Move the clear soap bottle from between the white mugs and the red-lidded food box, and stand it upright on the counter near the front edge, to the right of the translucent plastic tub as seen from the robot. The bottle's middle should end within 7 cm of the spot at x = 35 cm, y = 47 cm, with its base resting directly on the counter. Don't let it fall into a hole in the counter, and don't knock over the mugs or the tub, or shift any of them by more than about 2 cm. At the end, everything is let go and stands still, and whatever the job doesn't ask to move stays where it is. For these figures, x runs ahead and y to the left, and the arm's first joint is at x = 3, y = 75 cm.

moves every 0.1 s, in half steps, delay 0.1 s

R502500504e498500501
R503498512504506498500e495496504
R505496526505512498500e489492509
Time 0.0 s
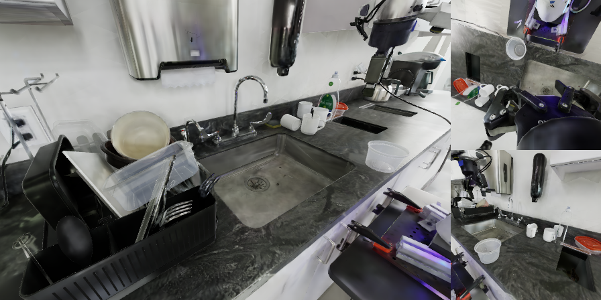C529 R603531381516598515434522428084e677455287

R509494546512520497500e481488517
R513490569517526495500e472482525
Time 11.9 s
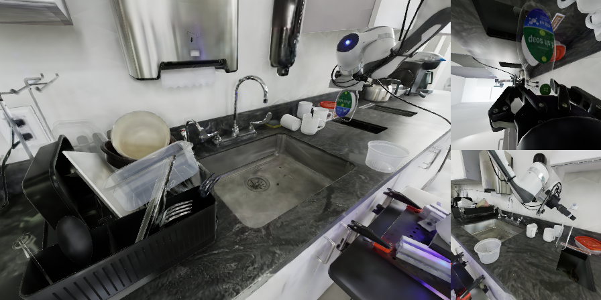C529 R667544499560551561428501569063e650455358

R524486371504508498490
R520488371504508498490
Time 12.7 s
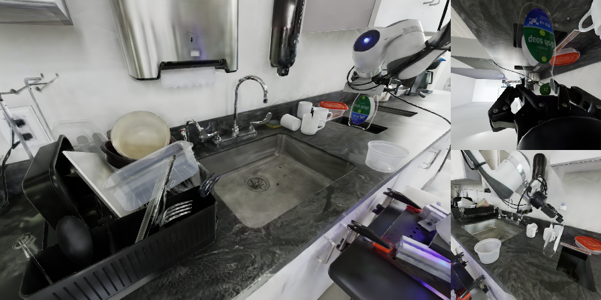C529 R672544470565552556434502575063e654447337

R511486375506506499490
R510486373506508499490
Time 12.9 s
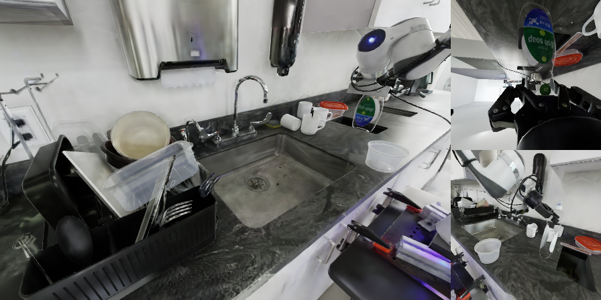C529 R673544463566552555435502576063e655446332

R510488373506508499490
R507490372506508499490
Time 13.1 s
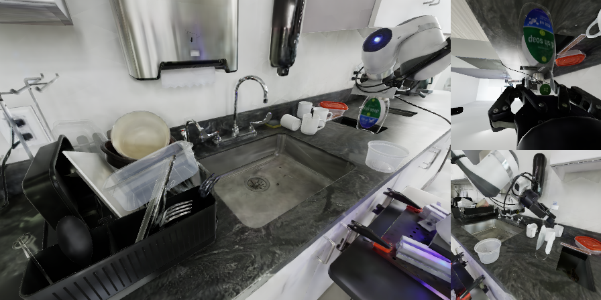C529 R674543457567551554436502577063e656445326

R507492372507506501490
R508494379505506502490
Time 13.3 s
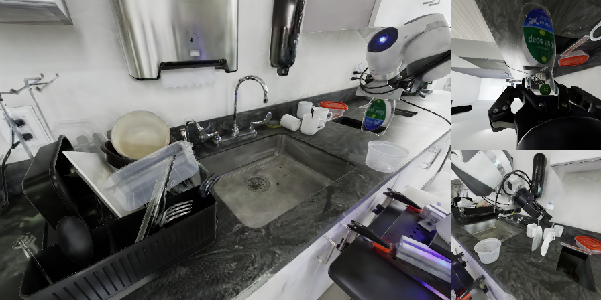C529 R674543450568551553437503578063e657445319

R508494385505504502490
R507500401505504502490
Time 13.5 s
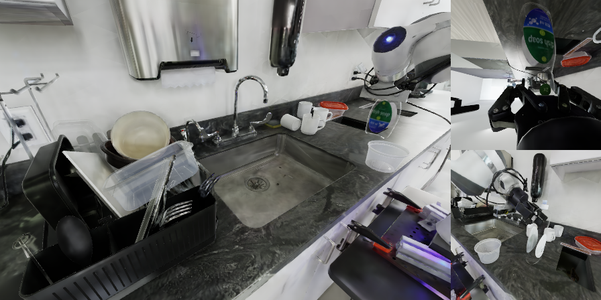C529 R675543443569551552438502579063e658445313

R505504412
R503512429
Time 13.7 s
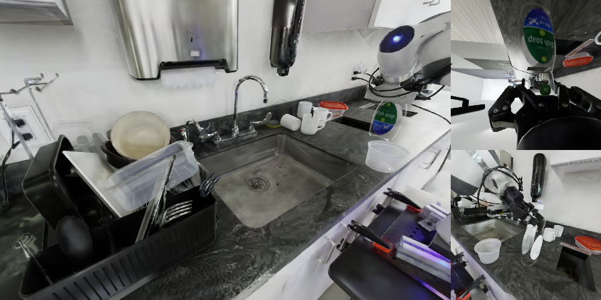C529 R676543437569551552439502579063e659446308

R502518440
R499520452
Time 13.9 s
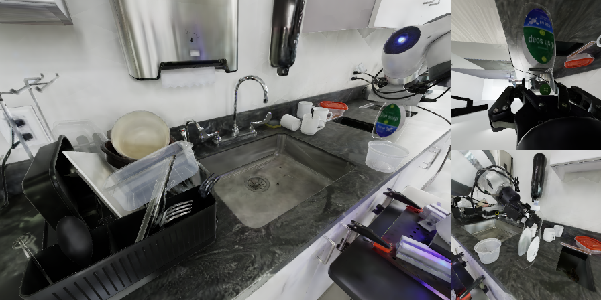C529 R676544434569551551439502579063e660447304

R498520461
R498518470506500499490
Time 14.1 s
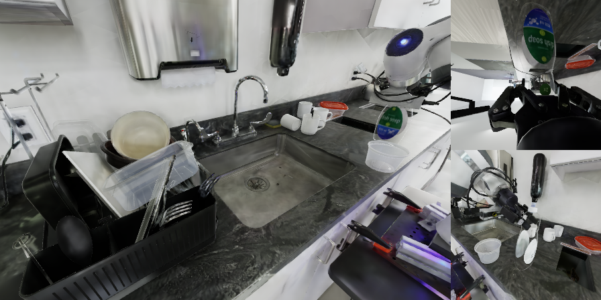C529 R676546431569552551439502579063e660447303

R498516475506500499490
R498516481508498499490
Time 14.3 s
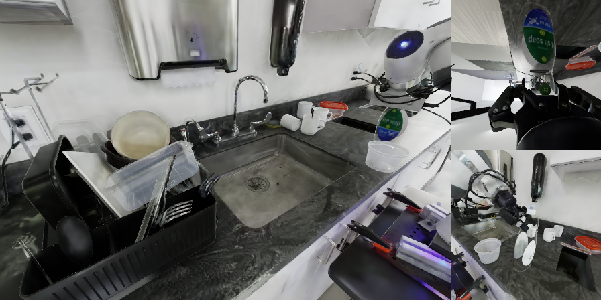C529 R676548430569552551440502580063e660447303

R499516483508498499490
R499516487508498499490
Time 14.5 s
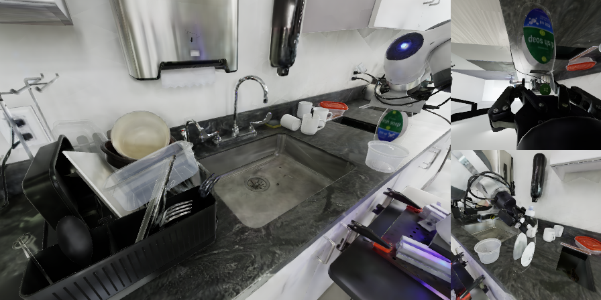C529 R676549429569552550440502580063e660447303

R498518490506498499490
R497514493506498499490
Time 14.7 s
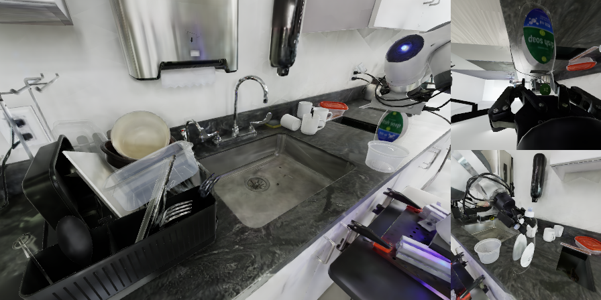C529 R676549429569552551440502580063e660447303

R497510493506498499490
R497508493506498499490
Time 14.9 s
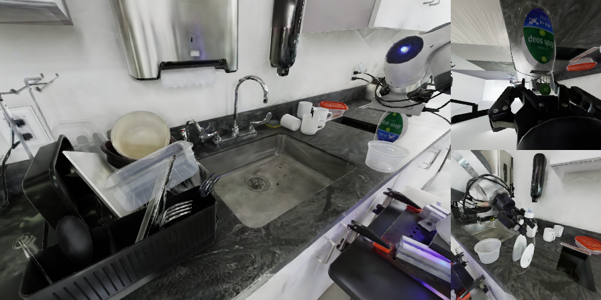C529 R676550429569552551440502580063e660447304

R497508493506498499490
R497508493506498499490
R497508493506498499490
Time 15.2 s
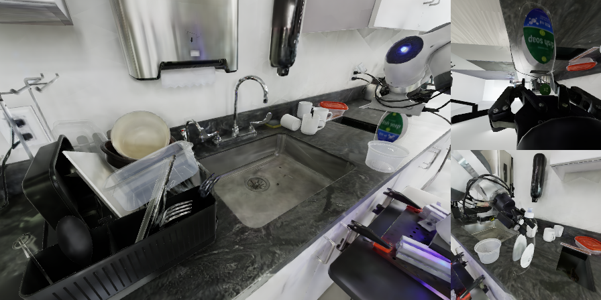C529 R676550429569552551440502580063e660447304

R497508493
R499508492
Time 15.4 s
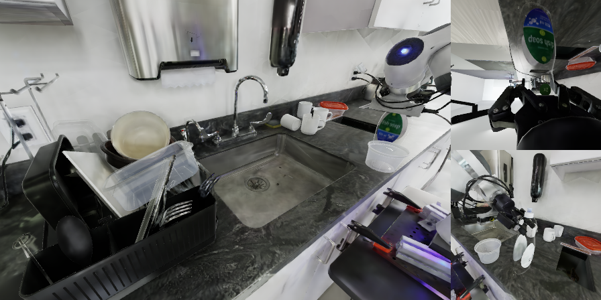C529 R676550429569550552440501580063e660447304

R499506492500500500521
R499506492501500502521
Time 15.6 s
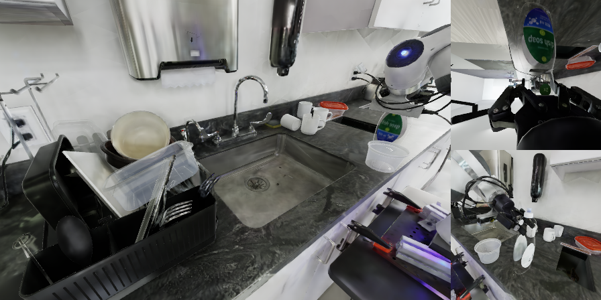C529 R676550429569549553439500579063e660447304

R499506494499500503521
R500504496498500501514
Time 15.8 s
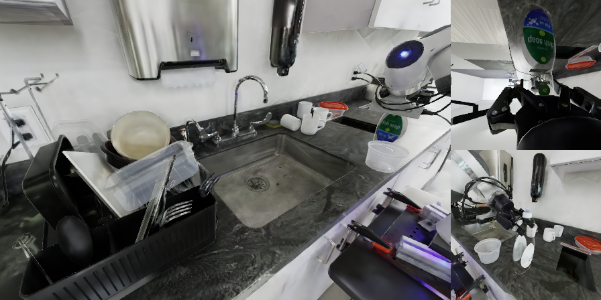C529 R676551428569550553439500580074e660447304

R501496502500500500506
R502494504
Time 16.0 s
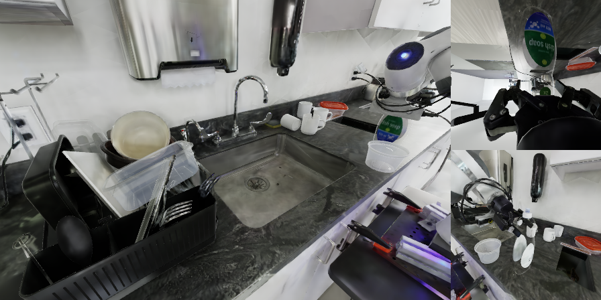C529 R676552427569550552440500580084e660447304

R502494504
R502494504
R500494504
R500494504
R500494504
R500494504
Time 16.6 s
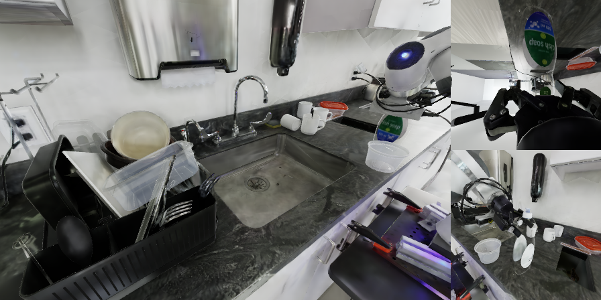C529 R676552427569550552440500580084e660447303

R493488499
R488482492
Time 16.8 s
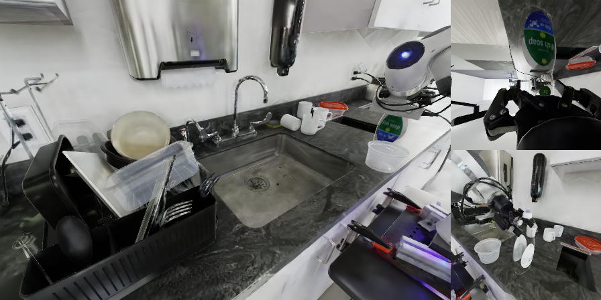C529 R676551428569550553440500580084e660447303

R471460478
R457440462
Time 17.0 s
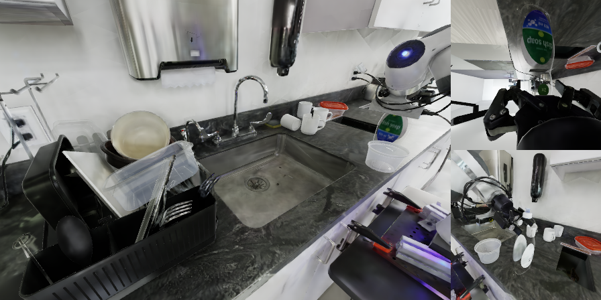C529 R675550428569549553439499579084e661447302

R447424449
R443418440
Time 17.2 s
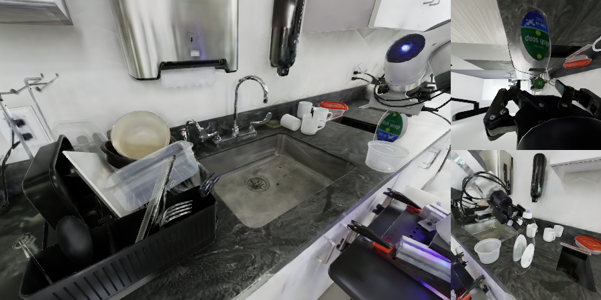C529 R671545427568549554439499579084e662448298

R458434444
R471454449
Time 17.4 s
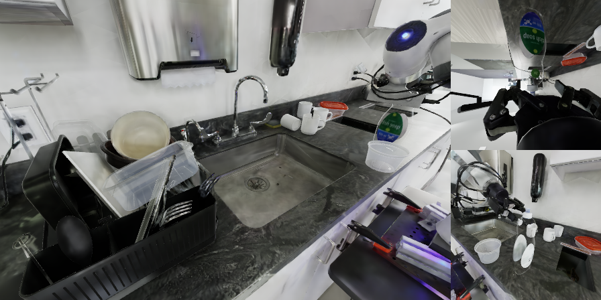C529 R667539424568549554439498579084e665450292

R489480461
R500498470494502501500
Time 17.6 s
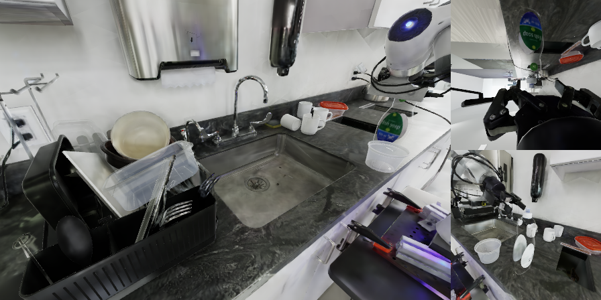C529 R664534422568549555438498579084e667452288

R502508475493502499500
R503512477493504499500
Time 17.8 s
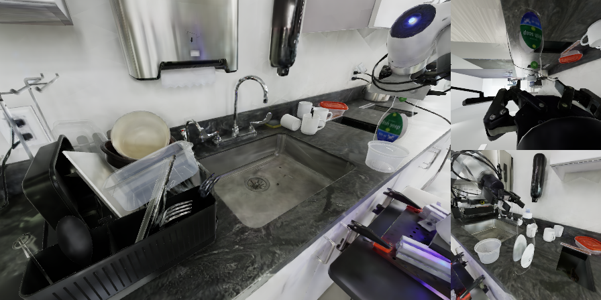C529 R664533421568549555438498578084e667453286

R502514479494504501500
R502512479494504501500
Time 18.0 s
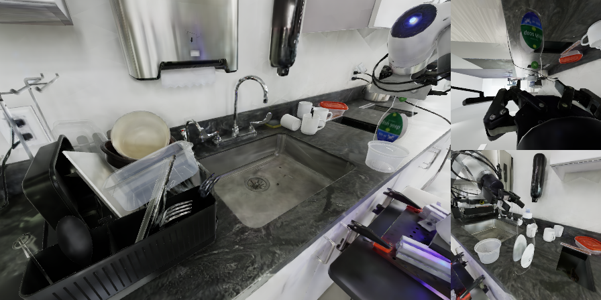C529 R664533421568549555438498579084e668453286

R502508484
R501504488
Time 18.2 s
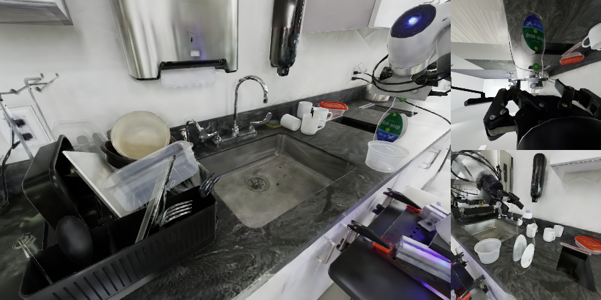C529 R664534420568550553439499579084e668453286

R502500495
hold
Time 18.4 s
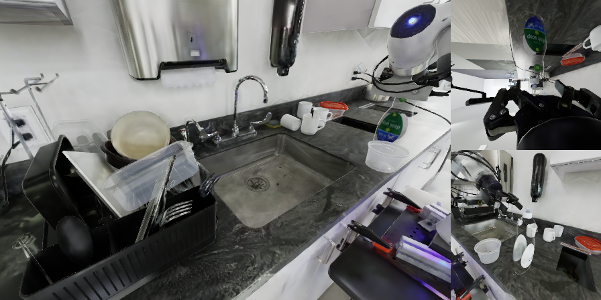C529 R664535419569550553439500579084e668454285

hold
hold
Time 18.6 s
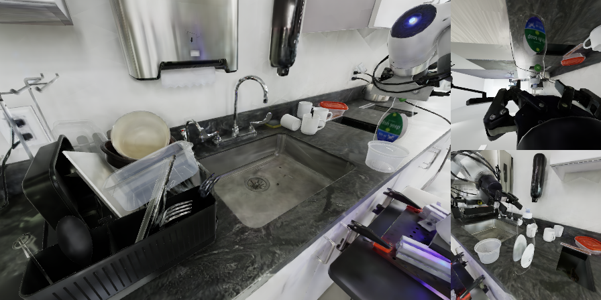C529 R664535419569550553439500579084e668454285

hold
hold
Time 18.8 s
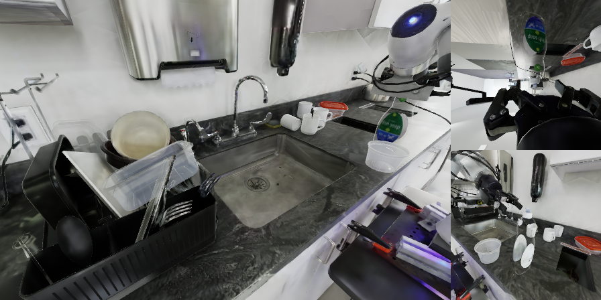C529 R664535419569550553439500579084e668454285

hold
hold
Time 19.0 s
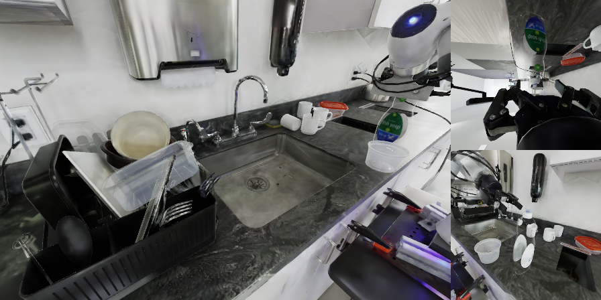C529 R664535419569550553439500579084e668454285

hold
hold
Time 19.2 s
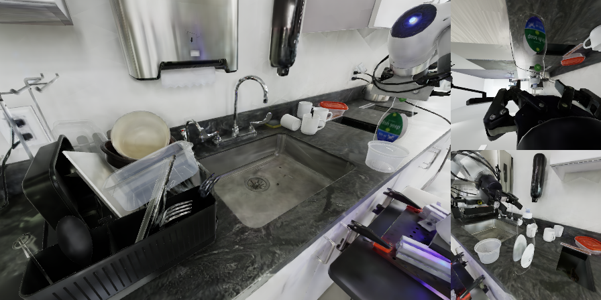C529 R664535419569550553439500579084e668454285

hold
hold
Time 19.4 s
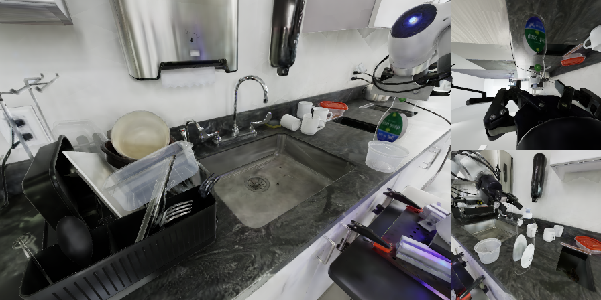C529 R664535419569550553439500579084e668454285

hold
hold
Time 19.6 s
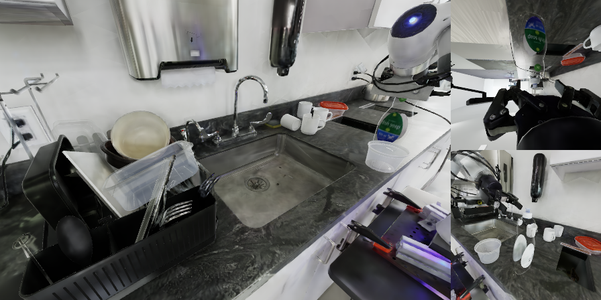C529 R664535419569550553439500579084e668454285

hold
hold
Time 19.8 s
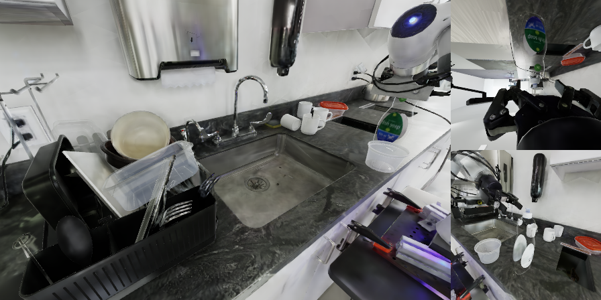C529 R664535419569550553439500579084e668454285

done
